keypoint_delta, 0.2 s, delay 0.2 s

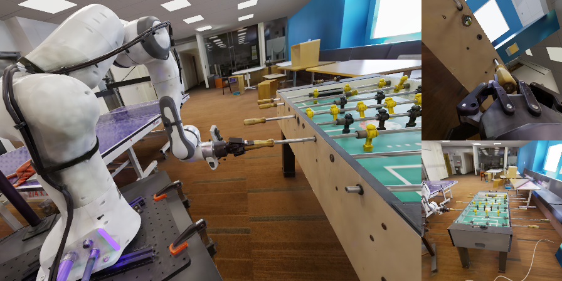R 115 344 668, 98 -4 -17, -13 -83 -54, 37. Camera 417, -8 40 92, 98 19 0

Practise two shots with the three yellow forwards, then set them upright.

R492495503502546522498478476
